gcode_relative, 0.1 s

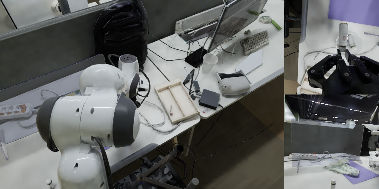R 427 -331 163, -2 3 -100, 98 19 -1, 20. Camera -114 -67 1078, 51 -32 -80, -53 -85 0

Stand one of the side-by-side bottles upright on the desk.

G91 G1 X7.3 Y22.3 Z1.2 A-3.6 B-0.3 C-0.2 S0.4
